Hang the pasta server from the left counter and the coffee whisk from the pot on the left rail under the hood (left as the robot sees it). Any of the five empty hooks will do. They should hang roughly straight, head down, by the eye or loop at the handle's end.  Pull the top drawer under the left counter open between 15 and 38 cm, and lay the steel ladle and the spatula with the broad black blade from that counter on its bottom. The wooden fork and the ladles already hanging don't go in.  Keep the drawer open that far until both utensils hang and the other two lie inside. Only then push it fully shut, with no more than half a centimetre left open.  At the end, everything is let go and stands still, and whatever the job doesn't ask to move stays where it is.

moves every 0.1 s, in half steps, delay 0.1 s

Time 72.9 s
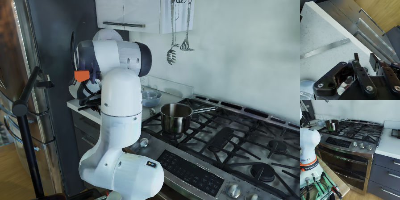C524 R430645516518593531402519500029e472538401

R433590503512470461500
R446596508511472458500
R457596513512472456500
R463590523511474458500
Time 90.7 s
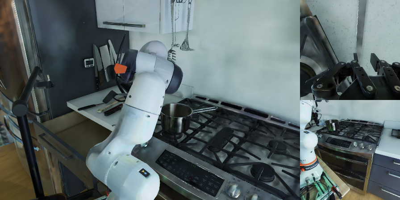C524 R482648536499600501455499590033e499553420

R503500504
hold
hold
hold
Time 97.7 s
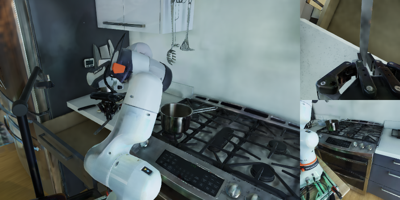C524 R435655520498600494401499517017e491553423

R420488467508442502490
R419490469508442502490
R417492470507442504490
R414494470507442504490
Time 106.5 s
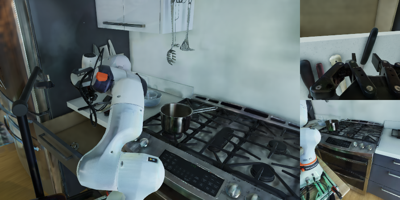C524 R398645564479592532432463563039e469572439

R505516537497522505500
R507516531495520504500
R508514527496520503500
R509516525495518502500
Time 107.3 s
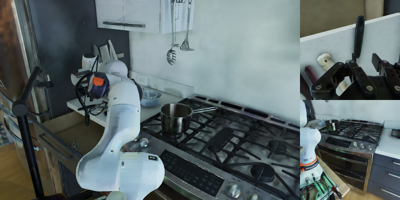C524 R397645573480591537446458573039e464579442

R514518507494508499500
R512518502492506498500
R514520499492504498500
R513520498492504498500
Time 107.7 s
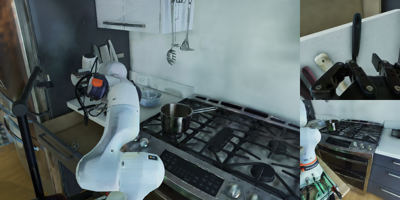C524 R397645574480590538447458574039e463580443

R514520496492504498500
R511516497494502499500
R505510498
R503504499
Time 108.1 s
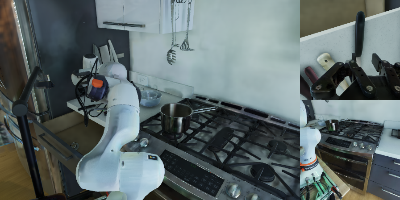C524 R399647574482592535448460576039e463581443

hold
hold
R496498498
hold
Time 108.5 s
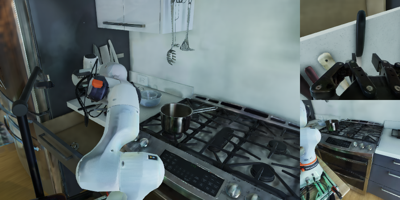C524 R399648574482592535448461576039e463584444

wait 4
R500520509
R501540519
R496554525
R494560529
R492544523
R492534523
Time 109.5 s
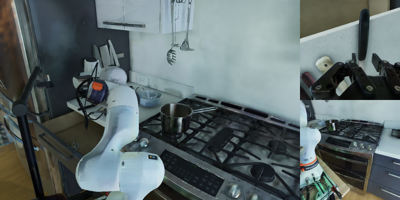C524 R398656576481592533448462576039e461589446

R492524523
R495520522
R498520521
R500518518
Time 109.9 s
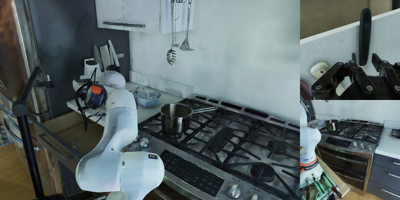C524 R397659578480592534448461576039e459594447

R501516516
R501512514
R502510513
R503510511
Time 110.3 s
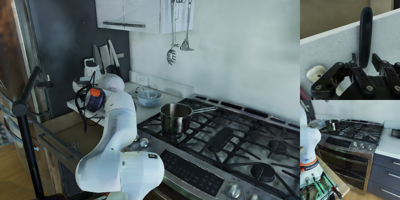C524 R396661579480592534448461576039e458597447

R504510509
R505512507
R506514505
R506516505
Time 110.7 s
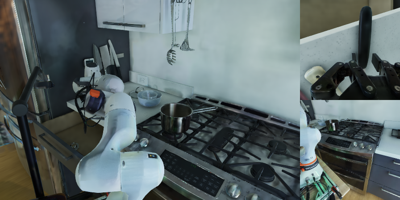C524 R396661579480592534449461576039e457598447

R506520505
R506520505503498495461
R506520505503498495461
R504518505502498496464
R504516505502498496473
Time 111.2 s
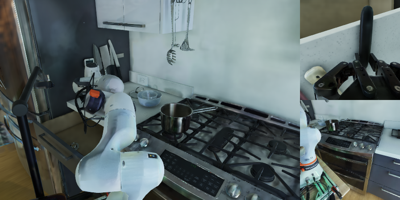C524 R396662579480592534448461576022e457598447

R504516505502498496478
R504516505502498496478
R505516503502498496478
R505516503
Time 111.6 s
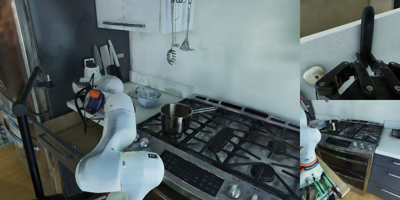C524 R396662580481592535448460575022e457599447

R506516501
R506516501
R506516501
R506514501
R506516501
R506514501
R506514501
R506516501
R506516501
R506516501
R506514501
R507502499
R507488499
R509464496
R510438494
R510440494
R508444493
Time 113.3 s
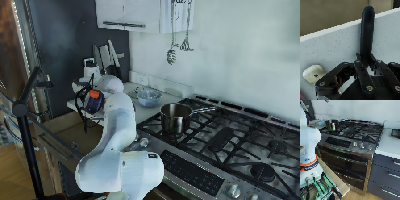C524 R397660580481592535447460575022e457598447

R506456492
R505468491
R505474491
R503474490
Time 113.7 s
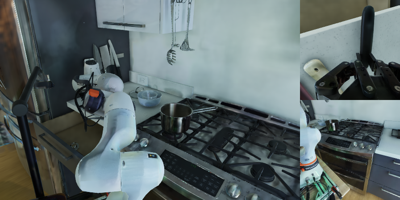C524 R397657580482592536447460575022e457596447

R503476490
R503482490
R502492492
R500500491
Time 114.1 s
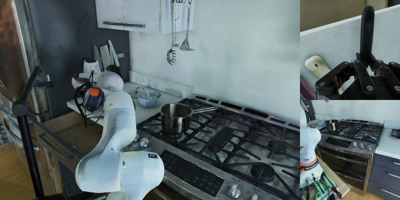C524 R398654580482592536446461575022e457595446

R498504495
R497506496
R497502501
R496500503
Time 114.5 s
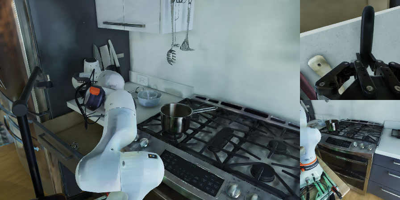C524 R398655579482592534446462575022e458594446

R496498503
R496498503
R498498504
R498498504
R498498504
R498500504
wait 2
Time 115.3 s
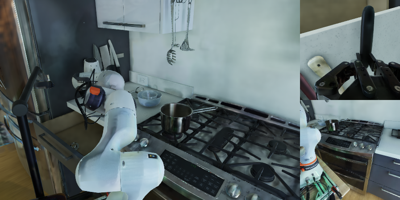C524 R397654579482592535446461575022e458593446

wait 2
R502490474501490498490
R503476447500480496490
R506472433499474493490
R513468416499464488490
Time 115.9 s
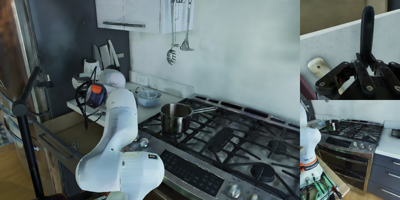C524 R396652575479592534442460571022e462586445

R516472405499456486490
R517486403499450484490
R517496403500446482490
R516504409502444483490
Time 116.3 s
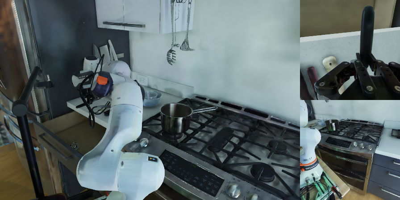C524 R397650564477593529427464559022e469576441

R514506413502442483490
R512504418501442485490
R512500421503442486490
R511498424503442486490
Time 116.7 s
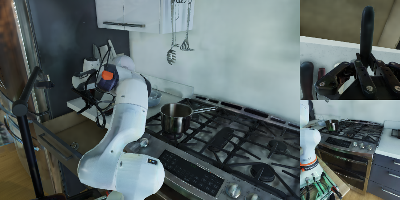C524 R398652552477595522412470537022e475569438

R511496427505442487490
R511494427505444487490
R510494429505444487490
R512492430505444487490
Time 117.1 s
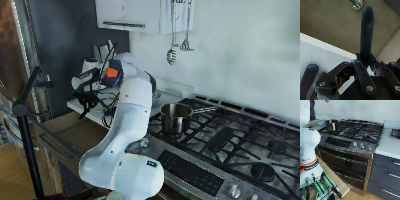C524 R399654540477596516403475508022e480564434

R511492431504442484490
R513492432504442484490e509460466
R515492433504442484490e507462465
R515494433504444484490
